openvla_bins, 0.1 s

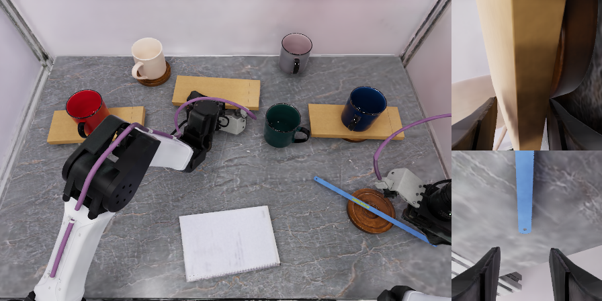R 439 169 652, 0 50 86, 55 -72 42, 37. L -82 -144 878, 7 -66 74, -2 74 67, 34. Camera 718, -1 -49 -87

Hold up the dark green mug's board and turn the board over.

128 128 128 128 128 128 108 128 128 128 128 128 128 104
